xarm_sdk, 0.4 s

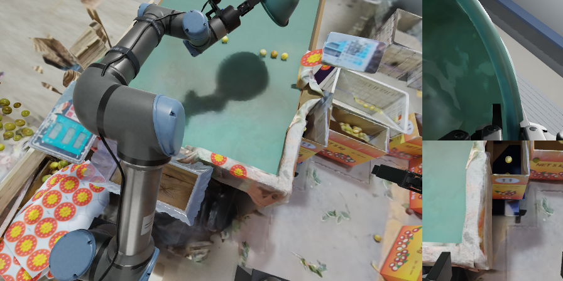R 377 -367 826, 49 1 -87, -3 -100 -2, 87. L 927 36 808, 66 -63 41, -67 -25 70, 12. Camera 146 36 1240, 40 3 -91, 28 -95 9
right.set_servo_cartesian([377.1, -367.3, 826.3, -178.5, -29.5, -2.3])
right.set_gripper_position(849)
left.set_servo_cartesian([926.9, 35.5, 808.2, 60.0, -35.8, 65.0])
left.set_gripper_position(117)

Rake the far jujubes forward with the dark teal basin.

left.set_servo_cartesian([1016.6, 136.9, 724.6, 76.2, -11.3, 76.3])
left.set_gripper_position(0)
